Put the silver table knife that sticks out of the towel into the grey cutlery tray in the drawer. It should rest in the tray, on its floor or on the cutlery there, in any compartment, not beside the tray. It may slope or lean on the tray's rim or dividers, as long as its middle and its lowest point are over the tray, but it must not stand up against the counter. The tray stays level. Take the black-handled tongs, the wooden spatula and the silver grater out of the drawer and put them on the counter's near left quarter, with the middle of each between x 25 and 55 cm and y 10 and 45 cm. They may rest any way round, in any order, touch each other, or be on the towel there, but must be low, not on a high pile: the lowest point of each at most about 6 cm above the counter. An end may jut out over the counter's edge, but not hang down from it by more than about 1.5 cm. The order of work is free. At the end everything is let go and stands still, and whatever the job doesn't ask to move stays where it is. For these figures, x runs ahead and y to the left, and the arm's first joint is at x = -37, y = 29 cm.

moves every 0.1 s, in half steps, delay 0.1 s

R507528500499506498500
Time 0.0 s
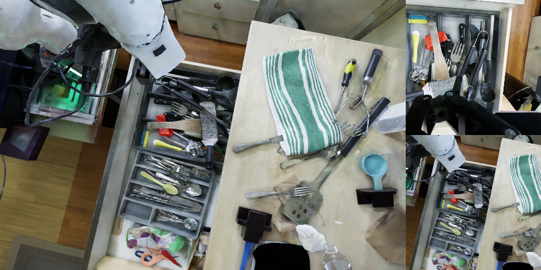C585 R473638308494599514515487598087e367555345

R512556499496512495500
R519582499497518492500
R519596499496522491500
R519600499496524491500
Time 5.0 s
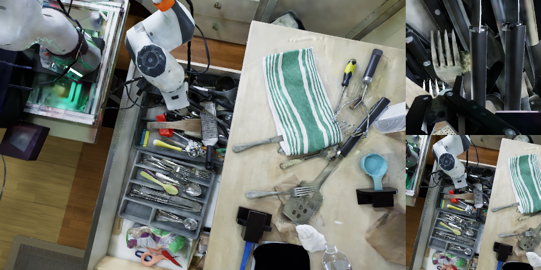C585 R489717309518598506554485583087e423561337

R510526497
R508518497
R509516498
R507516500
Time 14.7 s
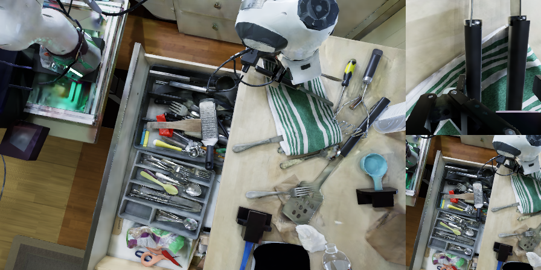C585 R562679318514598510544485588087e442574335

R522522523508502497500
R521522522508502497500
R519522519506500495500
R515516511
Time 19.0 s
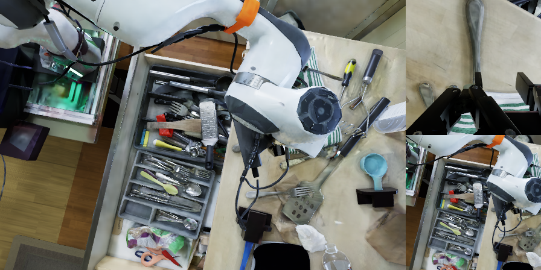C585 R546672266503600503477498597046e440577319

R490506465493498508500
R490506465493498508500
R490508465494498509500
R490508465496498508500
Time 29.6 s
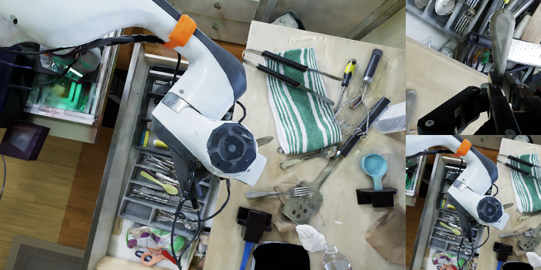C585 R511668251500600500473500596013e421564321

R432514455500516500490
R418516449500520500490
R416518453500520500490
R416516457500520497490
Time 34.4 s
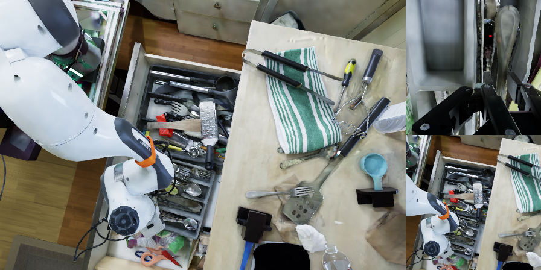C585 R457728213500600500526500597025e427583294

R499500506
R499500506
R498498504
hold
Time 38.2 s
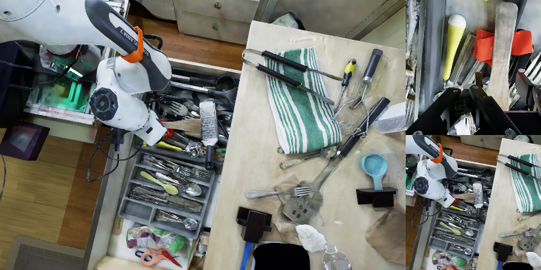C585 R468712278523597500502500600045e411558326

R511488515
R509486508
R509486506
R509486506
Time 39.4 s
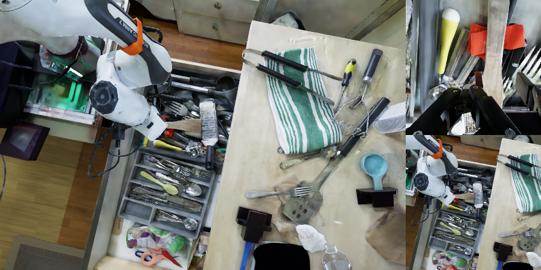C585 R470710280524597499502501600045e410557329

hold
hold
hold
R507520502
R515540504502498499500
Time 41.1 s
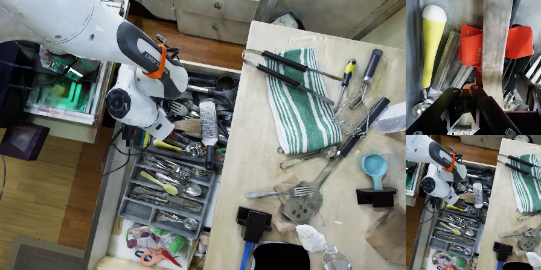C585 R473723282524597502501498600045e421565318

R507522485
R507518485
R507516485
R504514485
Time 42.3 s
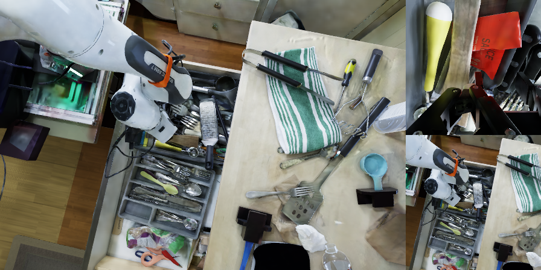C585 R474726280524597500500500600045e424568314

R498496501
R498496501
R498496501
R498496501
R498496501
R498496501
R495472496504506502500
R491450494509512506500
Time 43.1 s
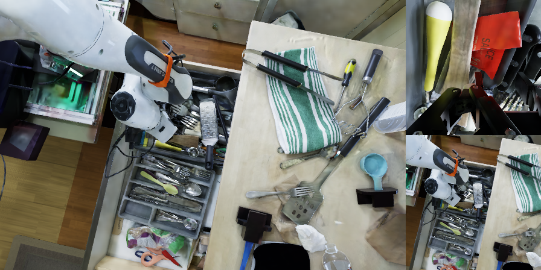C585 R474726279524597500501500600045e423567315

R491452482517518510500
R491460482523522511500
R490476483524522512500
R489490485521518512500
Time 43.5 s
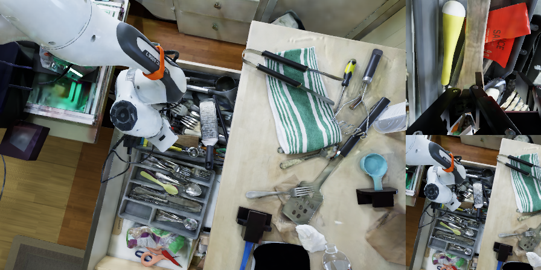C585 R474720274521598505510493599045e421564319

R492502486518514511500
R495508489515512511500
R496512491513510511500
R496516491513508511500
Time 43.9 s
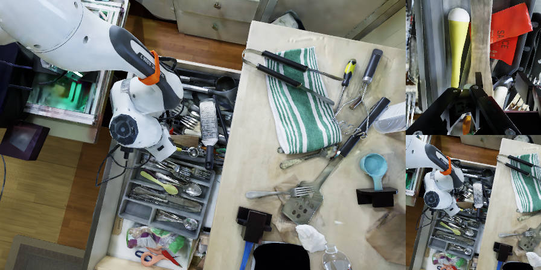C585 R474719271519598509517488598045e420564318

R496520488513508511500
R495522486513508511500
R495522489510506510500
R494520495507502510500
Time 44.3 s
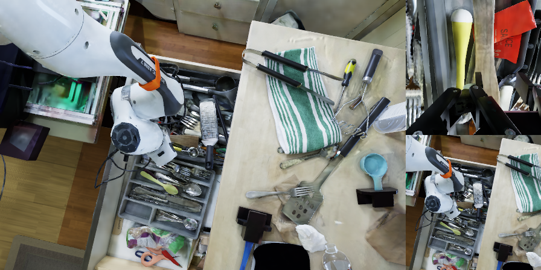C585 R474720269517598512521485597045e421565317

R494516499506500508500
R495514504506500508500
R495512504506500508500
R494512505506500508500
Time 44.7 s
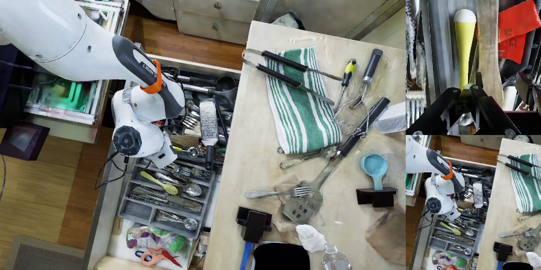C585 R474721269516598513521484596045e422566316

R494512502504500505500
R497508500
R497506500
hold
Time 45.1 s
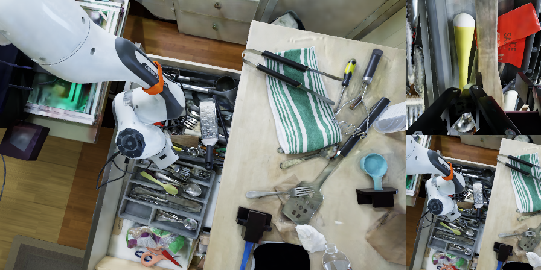C585 R473722269514598514522483596045e423566316

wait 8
R503510500
R504520499
R504522499
R506528498
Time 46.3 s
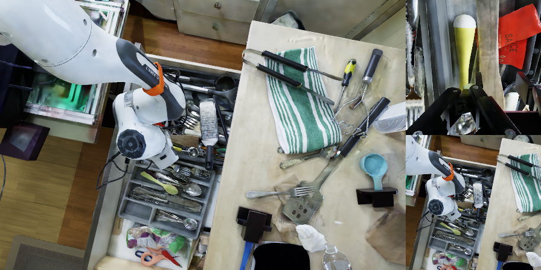C585 R473723269513598515522483596045e424567315

R508528497
R511530495
R510528493
R510530490
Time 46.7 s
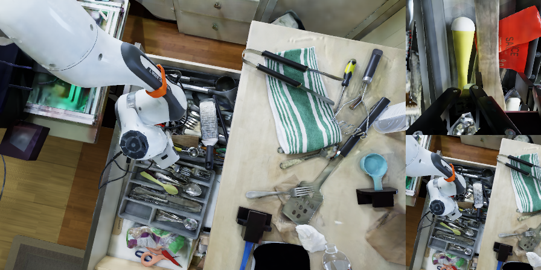C585 R473726270512598516522482596045e426569314

R509530488
R509526488
R506520488
R506516488
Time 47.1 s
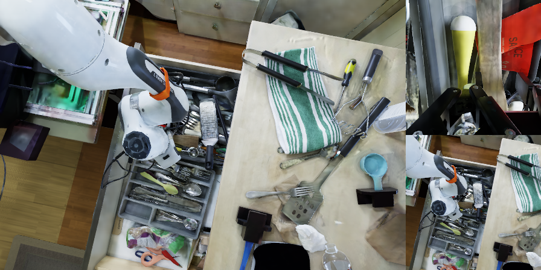C585 R473728270512598516522482596045e427570313

R506512491
R506510491
R506510491
R502508493
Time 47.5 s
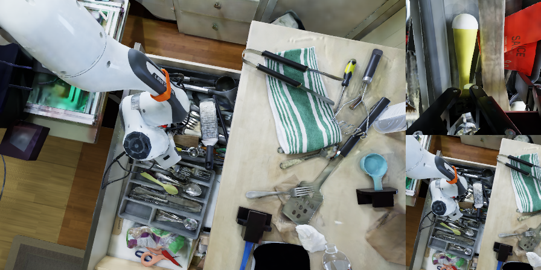C585 R474729269513598515522482596045e427571312

R501506494
R500504497
R499504498
hold
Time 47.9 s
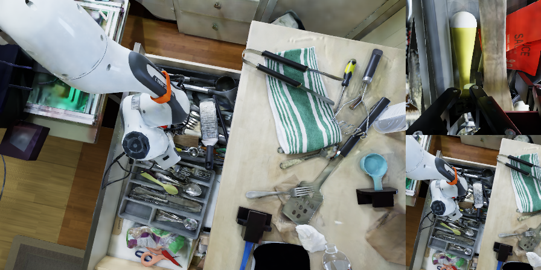C585 R474730268514598514522483596045e428571311

hold
hold
hold
hold
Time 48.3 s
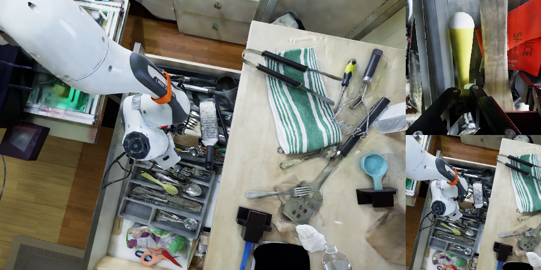C585 R474730268514598514522483596045e428572311

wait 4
R501498502500500500460
R501498502500500500460
R501498502500500500460
R501498502500500500462
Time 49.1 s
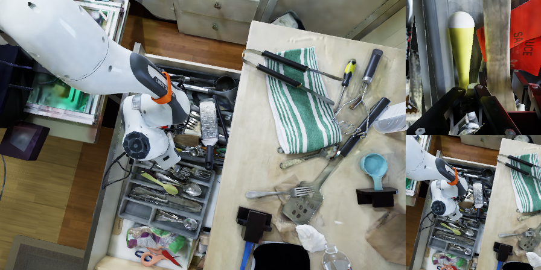C585 R474730268514598514522483596037e428572311

R501498502500500500463
R501498502501500502463
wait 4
R496484508
R496468515
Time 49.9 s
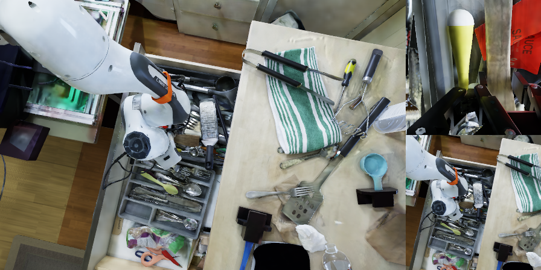C585 R475730268514598514522483596037e428571312

R493438520
R489412525
R494382536498502501490
R499362546496504501490
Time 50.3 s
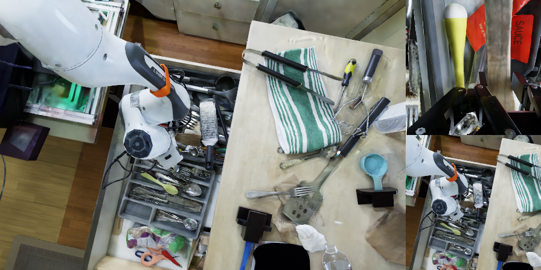C585 R476722269513598514522484596037e423567317

R510350557494506502490
R519348566492508503490
R520352567491510502490
R520358565491510502490
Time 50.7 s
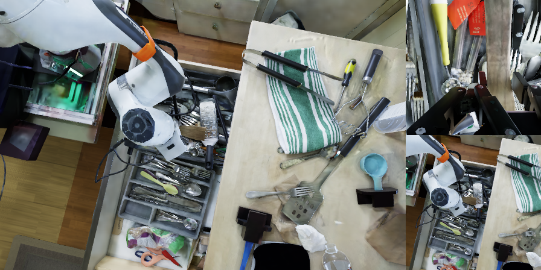C585 R482700276513599509525488596037e411558328

R513376555491510502490
R510392547492508503490
R499432533495506504490
R491464522
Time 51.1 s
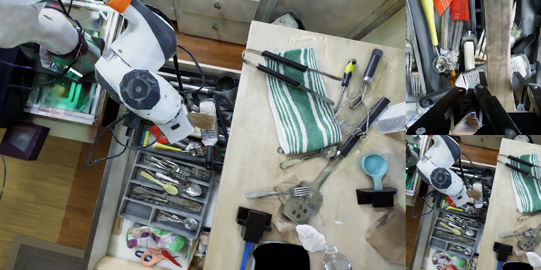C585 R487683282513599504529492595037e399554336

R487490512
R485502506
R486504505
R488502504
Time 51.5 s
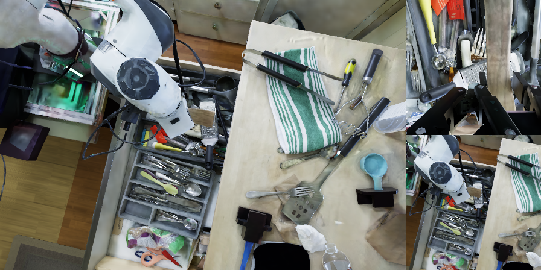C585 R486682283513599504530493595037e396553338

R491500504
R494498502
R497498502
hold
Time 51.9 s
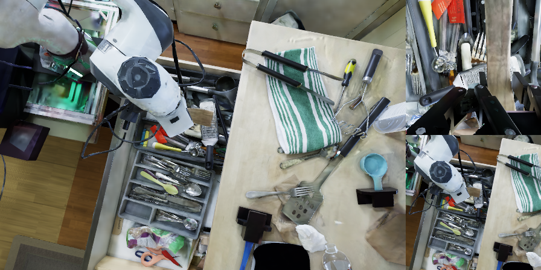C585 R485682284511599504530493595037e395553338

hold
hold
hold
hold
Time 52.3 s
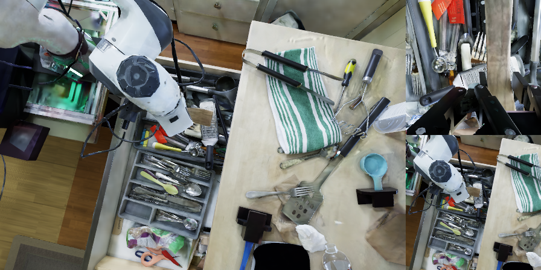C585 R485682284512599504530493595036e395553338

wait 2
R522482499498506501490
R543466501497512502490
R579444499495520504490
R606430499495526506490
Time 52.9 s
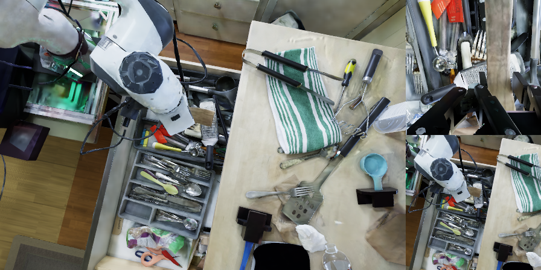C585 R488678285511599501535495594036e396553338

R616440496495528506490
R621462493495526506490
R620484491496524508490
R592504490499518508490
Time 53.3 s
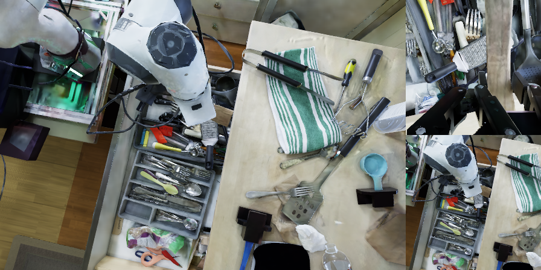C585 R502667285509599496547499588036e400554338

R595514490499518508490
R601518488498518507490
R613516492496520505490
R592518494498514504490
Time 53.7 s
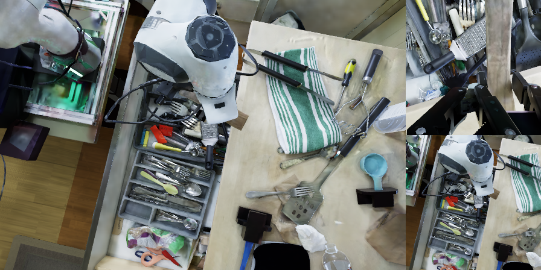C585 R513667284507600493556502583036e408556335

R598518495499516506490
R601518493498518507490
R614516493495520506490
R596518496496514505490
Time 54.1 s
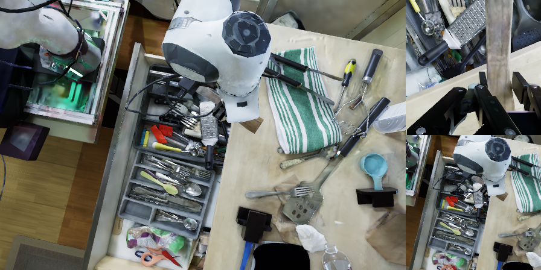C585 R524667284504599491563504577036e417559332

R599522497496516505490
R604524496496518505490
R615522495495520506490
R596522496496514505490
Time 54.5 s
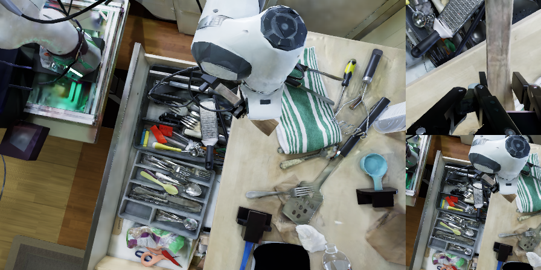C585 R536666283502599488570507571036e426564330

R601524495496514505490
R604524493494518505490
R614522493494520505490
R596524496494514505490
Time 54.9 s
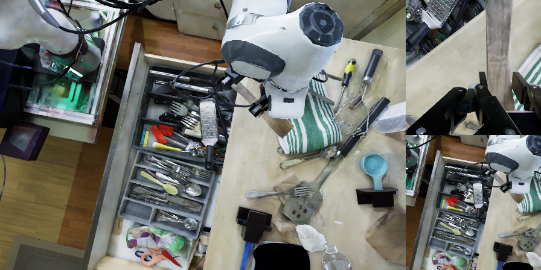C585 R547666283500599486576509564036e436570328

R599532497494514505490
R604540496491516504490
R611542496491518504490
R595540497492514503490
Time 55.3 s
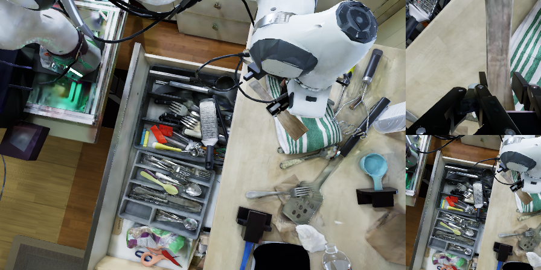C585 R558667282498599484582511556036e445579327

R583552498492508503490
R570558501495504504490
R561558502
R555556504
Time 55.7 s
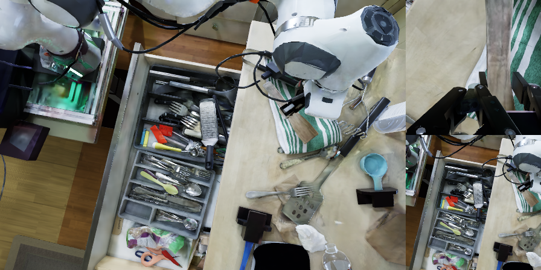C585 R565671281496598482584513552036e453589326

R549552506
R539542509
R533540511
R528540514
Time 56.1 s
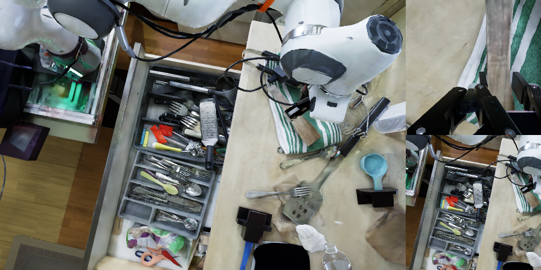C585 R569675280496598482585513552036e457595325

R525540514
R523544515
R523544515
R523540515497498502515
